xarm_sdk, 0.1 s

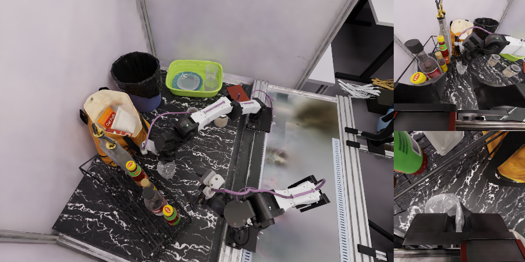R 395 162 119, 54 35 -77, 51 -86 -4, 7. L 213 281 344, 91 -41 -9, -41 -91 1, 69. Camera 142 451 972, 15 -49 -86, -96 -28 0
right.set_servo_cartesian([394.5, 162.3, 119.4, -177.3, -39.9, 28.7])
right.set_gripper_position(68)
left.set_servo_cartesian([213.3, 280.9, 343.6, 174.4, -84.6, -18.8])
left.set_gripper_position(679)

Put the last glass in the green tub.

right.set_servo_cartesian([395.9, 164.0, 125.3, -177.1, -41.0, 28.2])
right.set_gripper_position(0)
left.set_servo_cartesian([213.4, 280.9, 343.6, 174.0, -84.6, -18.4])
left.set_gripper_position(686)
